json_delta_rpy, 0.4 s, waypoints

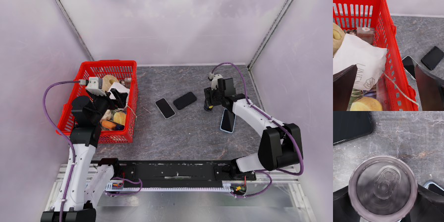R 376 -212 119, 68 17 -71, 26 -96 2, 56. L 300 262 294, 96 -23 -15, -20 -96 20, 84. Camera -109 17 851, 49 3 -87, 1 -100 -3

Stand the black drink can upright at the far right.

{"right": {"position": {"x": 60.0, "y": -56.2, "z": 27.8}, "rotation": {"roll": 1.7, "pitch": -4.2, "yaw": -6.9}, "grip": 0.54}, "left": {"position": {"x": 0.0, "y": 0.0, "z": 0.1}}}
